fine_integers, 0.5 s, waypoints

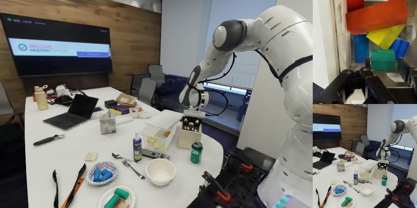R 545 -272 100, 0 0 -100, 83 56 0, 47. Camera 43 505 609, 71 -62 -34, -65 -76 3
54451,-27168,9997,-14735,-27731,43,4724

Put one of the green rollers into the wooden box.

54397,-26603,16904,-14787,-27735,44,4755
